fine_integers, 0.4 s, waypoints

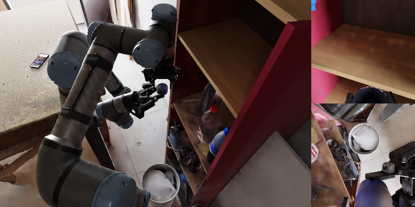R 358 -55 551, 0 0 -100, -91 42 0, 62. L 355 -56 520, 80 -37 47, 42 91 0, 44. Camera 113 -574 1194, 23 56 -80, 92 -39 0
35751,-5537,55129,-16907,26465,-28,6250,35456,-5585,51967,2354,10683,-3942,4369

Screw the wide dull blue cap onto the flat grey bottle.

35724,-5731,53721,-16900,26459,-22,6277,35452,-5567,51985,2371,10670,-3937,322
